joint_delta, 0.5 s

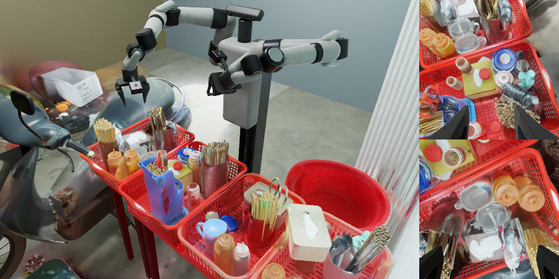R joints -97 31 -76 -79 28 62 -72, 498 -128 424, 3 4 -100, 91 -42 1, 72. L joints -35 101 -7 -132 60 2 -78, 357 153 506, -7 -71 -70, -96 24 -14, 35. Camera 1093 812 983, -61 -56 -56, -68 74 0

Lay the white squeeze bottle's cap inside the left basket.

R499500500500500500499501 L449318327529325617530501
